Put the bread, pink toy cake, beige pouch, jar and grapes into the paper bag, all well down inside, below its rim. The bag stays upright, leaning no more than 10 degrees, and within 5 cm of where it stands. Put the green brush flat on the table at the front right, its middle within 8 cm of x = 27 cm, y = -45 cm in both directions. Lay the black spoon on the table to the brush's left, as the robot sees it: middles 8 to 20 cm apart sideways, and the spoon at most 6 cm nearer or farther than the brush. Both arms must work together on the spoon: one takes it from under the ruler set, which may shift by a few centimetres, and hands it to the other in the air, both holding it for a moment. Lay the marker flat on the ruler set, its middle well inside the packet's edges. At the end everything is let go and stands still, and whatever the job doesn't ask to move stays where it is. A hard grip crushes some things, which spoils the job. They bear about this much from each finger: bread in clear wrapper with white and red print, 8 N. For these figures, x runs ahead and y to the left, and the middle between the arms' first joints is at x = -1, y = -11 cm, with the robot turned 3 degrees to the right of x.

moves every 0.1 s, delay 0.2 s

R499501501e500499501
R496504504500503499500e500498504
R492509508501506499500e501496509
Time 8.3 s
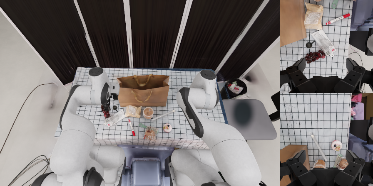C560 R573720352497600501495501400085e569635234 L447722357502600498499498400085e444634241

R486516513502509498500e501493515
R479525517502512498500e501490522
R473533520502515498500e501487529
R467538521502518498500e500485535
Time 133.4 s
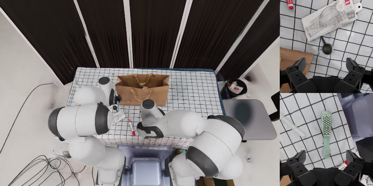C560 R509771340500600500460500408085e560627274 L442770383500600503401501484085e445629296

hold
hold
hold
hold
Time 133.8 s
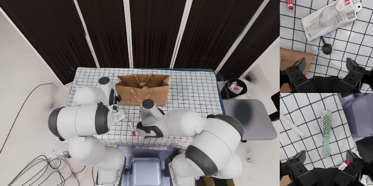C560 R509771340500600500460500408085e560627275 L442770383500600503401501484085e445629296

hold
R503512499499499499469 L499512500500500500475
R504524498499499499469 L498525500500501500475
R504536498500499499472 L498537500500501500479
R505542498500499499481 L499544500499500500488
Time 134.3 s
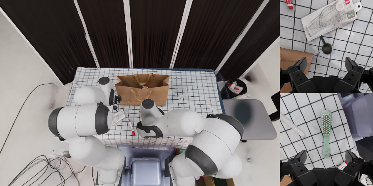C560 R509772340500600500460500408077e559627276 L442771383500600504401501485077e445629297

R504538497499499499490 L500540501
R503533497 L501535502
R502527499 L503529504
R501522501 L504524506
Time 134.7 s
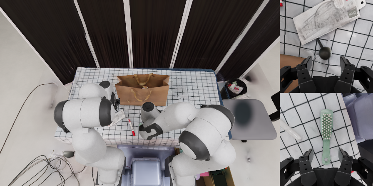C560 R510783339500600499462499408054e556630288 L440782381499600503401500485060e446632306

R500515503 L504518507
R500513503 L504516507
R499511502 L504514507
R499511501 L504514507
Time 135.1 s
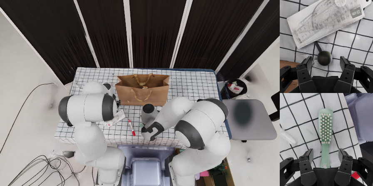C560 R510788339500600498461498408054e555632296 L440787381499600503401500486060e447635311

R499511500 L504514507
R499512500 L504515507
R499511500 L504515507
R499509501 L504512506
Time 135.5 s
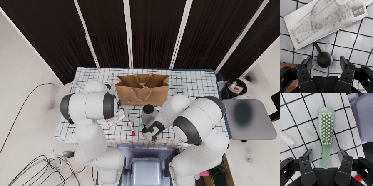C560 R510791339500600498461498408054e554633299 L440790381499600503401500486060e447636314

R499506501 L504509506
R499503501 L505507506
L505505506
L505505506
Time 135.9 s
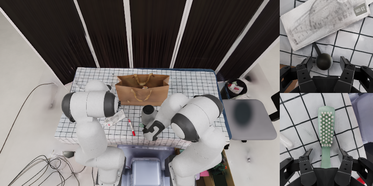C560 R510793339500600498461498408054e553635302 L440792381499600503401500486060e447637316

L504504505
L502504503
L501502502
hold
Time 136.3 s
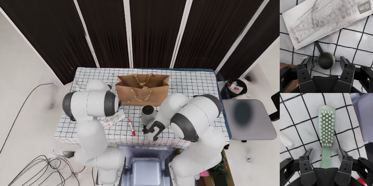C560 R510793340501600499462499408054e552635302 L442793383500600503401501485060e447638317

hold
hold
hold
hold
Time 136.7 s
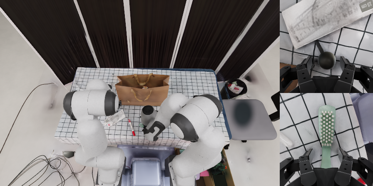C560 R510793340501600499462499408054e552635302 L442793383500600503401501485060e448638318

R500500500500500500460 L500499499500500500460
R500500500500500500460 L500499499500500500460
R500500500500500500460 L500499499500500500460
R500500500500500500460 L500499499500500500460
R500500500500500500467 L500499499500500500463
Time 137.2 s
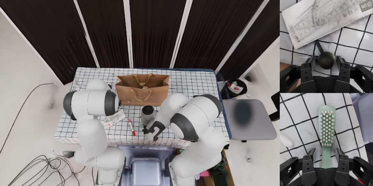C560 R510793340501600499462499408037e552635302 L442793383500600503401501485042e448638318

R500500500500500500476 L500499499500500500464
R500500499500500500481 L500499499500500500464
R500500499500500500481 L500499499500500500464
R500500500500500500481
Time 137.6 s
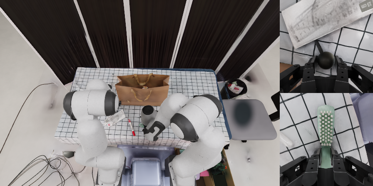C560 R510793340501600499462499408019e552635302 L442793383500600503401501485037e448638318

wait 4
R500488500 L494499500500496500490
R500476500 L487498501500491500490
R507462502 L483495502500488500490
R517452505501498499490 L481493503500486500490
R525447507501496499490 L483491504500485500490
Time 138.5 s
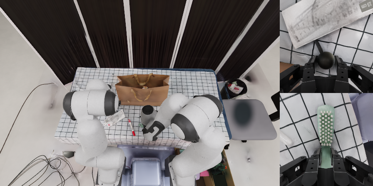C560 R509791340499600499461498408019e553634300 L440793383500600503402501482037e447638318

R539456509502494498490 L489484503500489500490
R548467509501493498490 L495477502499492500490
R554478509501492498490 L500472500499495500490
R556487509499492499490 L501462494498496500490
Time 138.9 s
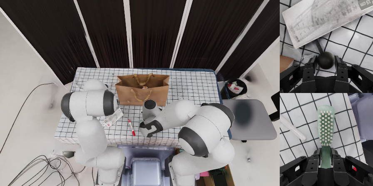C560 R513780344499600500464499407019e557629288 L435791384500600505404501472037e446637316

R556492510499492499490 L501455488498497500490
R554494510499492500490 L500450482498497499490
R539495505499494500490 L500461482498497499490
R538494503499494500490 L498473478498493497490
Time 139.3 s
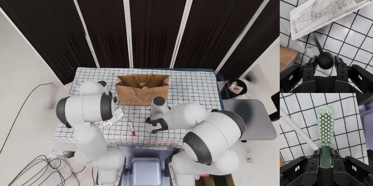C560 R528777348500600501471501404019e561628281 L434781385500600505405501470037e445633309

R540494503499493500490 L495485474498489495490
R547494504499492500490 L493492471497485493490
R538494502499494500490 L495495477497488494490
R540495500499494500490 L510494480497488493490
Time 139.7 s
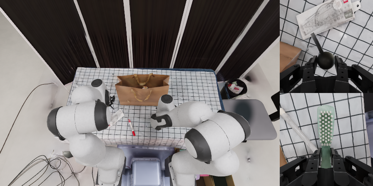C560 R540777352500600500477500403019e564627281 L432773380504600505407506463037e443629297

R542495498500493500490 L525493483497487492490
R548495497500492500490 L537492483497485490490
R538495496500493499490 L533493486497488492490
R538495495500493499490 L539492487497488492490
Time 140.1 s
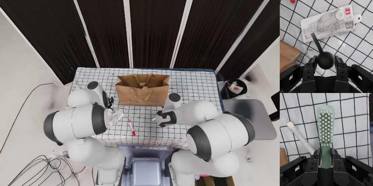C560 R552777353500600499481499402019e566627281 L434772375511599504413511452037e442628293

R539495494500493500490 L543492487496486492490
R544495493500492500490 L550491486496484491490
R538495493500493500490 L543492487496487492490
R539495491501493500490 L544492486496487492490
